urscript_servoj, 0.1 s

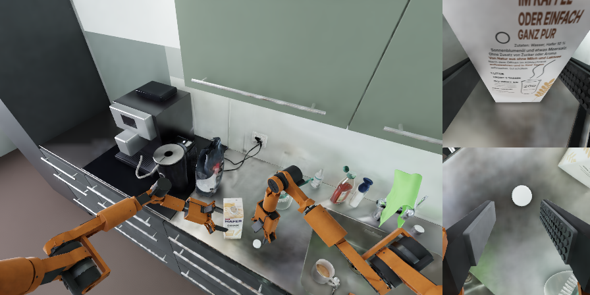R joints 141 -87 -131 -60 33 99 -89, 453 -152 276, 0 1 -100, 85 53 1, 46. L joints -120 -94 133 -43 -80 50 89, 519 -14 269, 2 -82 -57, -100 -3 0, 73. Torso joints 240. Base. Camera 55 0 1098, 75 1 -66, 1 -100 0
servoj([2.4591, -1.5134, -2.2882, -1.0449, 0.5806, 1.7333, -1.5513]) # right
rq_move(95) # right
servoj([-2.0879, -1.6319, 2.3233, -0.7528, -1.3997, 0.8705, 1.5550]) # left
rq_move(0) # left
set_torso([0.240])
set_base([0.000, 0.000, 0.0000])

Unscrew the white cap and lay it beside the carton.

servoj([2.4601, -1.5011, -2.2794, -1.0833, 0.5863, 1.7662, -1.5444]) # right
rq_move(91) # right
servoj([-2.0935, -1.6425, 2.3060, -0.7135, -1.4094, 0.8748, 1.5923]) # left
rq_move(1) # left
set_base([0.000, 0.000, -0.0003])
